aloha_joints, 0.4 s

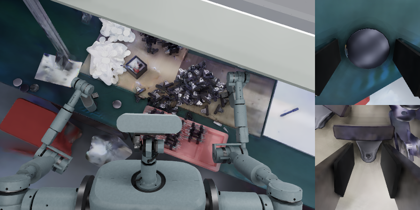R joints -22 96 -92 79 -5 -102 86, 541 -418 19, 0 0 -100, 99 12 0, 33. L joints -151 -82 119 -89 -15 98 33, 501 353 -2, 0 0 -100, -88 -48 0, 66. Camera 44 -17 1339, 33 0 -94, 2 -100 1
[-2.643, -1.426, 2.069, -1.548, -0.258, 1.719, 0.570, 0.75, -0.377, 1.680, -1.602, 1.384, -0.089, -1.778, 1.499, 0.38]

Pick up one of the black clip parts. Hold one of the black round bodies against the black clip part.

[-2.643, -1.426, 2.069, -1.548, -0.258, 1.719, 0.570, 0.11, -0.377, 1.680, -1.602, 1.384, -0.089, -1.778, 1.499, 0.21]
